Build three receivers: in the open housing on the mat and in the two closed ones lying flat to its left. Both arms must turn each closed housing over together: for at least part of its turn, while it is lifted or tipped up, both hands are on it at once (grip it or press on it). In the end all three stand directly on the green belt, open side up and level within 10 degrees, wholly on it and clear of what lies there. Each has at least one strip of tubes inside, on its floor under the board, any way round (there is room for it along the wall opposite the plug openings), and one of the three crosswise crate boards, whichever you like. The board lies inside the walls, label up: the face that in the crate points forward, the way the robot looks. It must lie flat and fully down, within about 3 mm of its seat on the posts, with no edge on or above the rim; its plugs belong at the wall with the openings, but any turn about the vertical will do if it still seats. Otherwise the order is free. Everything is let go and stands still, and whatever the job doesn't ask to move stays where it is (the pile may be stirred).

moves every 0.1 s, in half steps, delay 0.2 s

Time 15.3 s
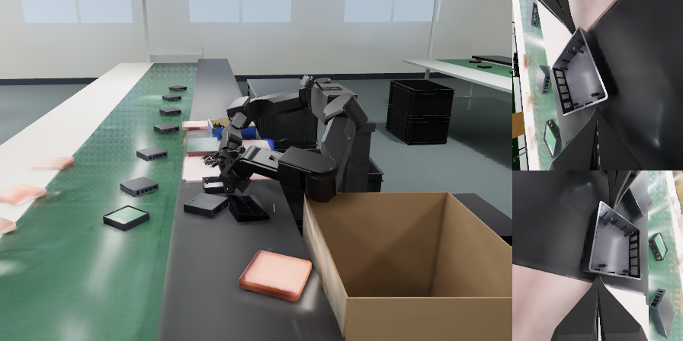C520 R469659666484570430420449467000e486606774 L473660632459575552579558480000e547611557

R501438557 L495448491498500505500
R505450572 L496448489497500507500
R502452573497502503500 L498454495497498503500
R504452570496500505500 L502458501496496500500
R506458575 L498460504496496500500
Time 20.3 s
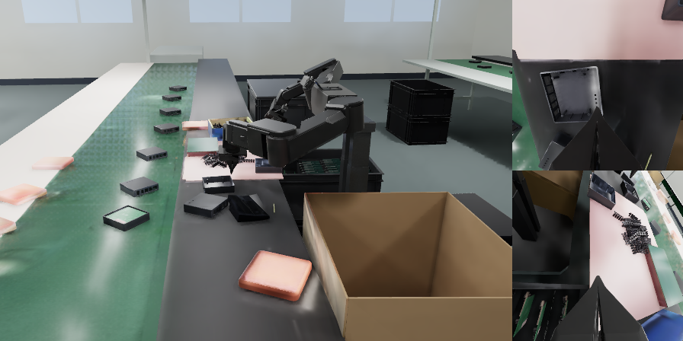C520 R521649784475560424411455493000e592571826 L477648648493598517599505509000e518588573

R532526541500508491500 L493490506496496498500
R535532544500506491500 L495488506497494497500e488460517
R545544555500508485500 L495488511497496497500e484452521
R534530541500508489500 L492486503493498501500
R526532544503506488500 L493490501
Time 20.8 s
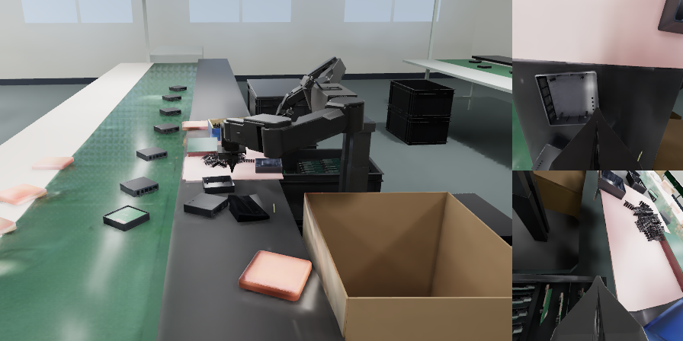C520 R531657794478561424407463497000e593570826 L477648650499599515599499513000e515583576

R525538548501502487500 L495490498
R530550559504504482500 L495488498e499470506
R518536539503504488500 L494488499e500466509
R509536539503502488500 L495490498
R509544548503498484500e440512513
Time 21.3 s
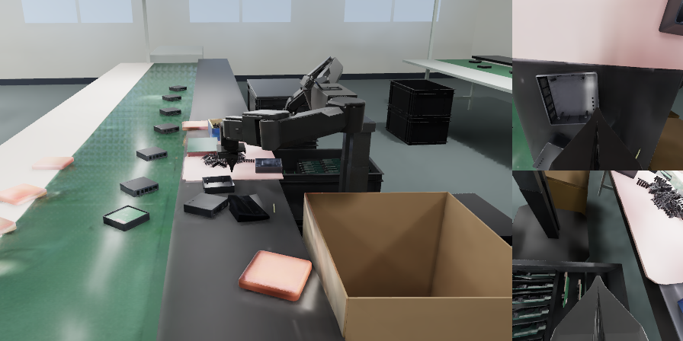C520 R537666805483565426404473499000e586571827 L476647650498599513599500514000e514579578

R507558558505496478500e418520516
R506540540505498485500
R504540541506500487500 Le499478508
R505548544504498486500 Le499476508
R507566553505498483500 L499496497
